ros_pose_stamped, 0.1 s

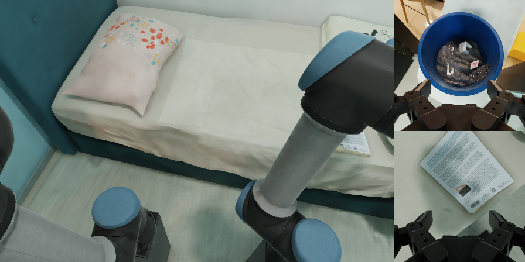R 522 -446 148, 0 0 -100, -68 -73 0, 85. L -266 897 442, -16 39 -91, 92 38 0, 85. Camera -194 1 864, 59 11 -80, 19 -98 0
right_pose: {position: {x: 0.5220, y: -0.4459, z: 0.1485}, orientation: {x: 0.931, y: -0.366, z: -0.001, w: 0.000}}
right_gripper: {position: 0.0847}
left_pose: {position: {x: -0.2660, y: 0.8970, z: 0.4419}, orientation: {x: -0.542, y: -0.812, z: -0.119, w: 0.180}}
left_gripper: {position: 0.0848}

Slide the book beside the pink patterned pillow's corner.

right_pose: {position: {x: 0.5219, y: -0.4522, z: 0.1524}, orientation: {x: 0.934, y: -0.358, z: -0.001, w: 0.000}}
right_gripper: {position: 0.0849}
left_pose: {position: {x: -0.2658, y: 0.8971, z: 0.4420}, orientation: {x: -0.542, y: -0.812, z: -0.120, w: 0.180}}
left_gripper: {position: 0.0850}
